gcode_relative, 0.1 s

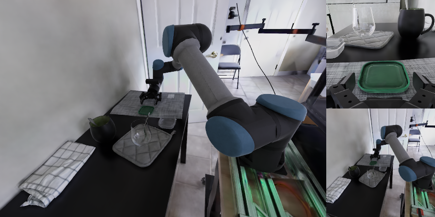R 549 -261 31, -6 96 -26, 100 6 0, 85. Camera 209 417 467, 28 -79 -54, -95 -30 -6

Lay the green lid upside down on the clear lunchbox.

G91 G1 X-0.4 Y1.2 Z-2.5 A0.0 B0.1 C-0.2 S85.0
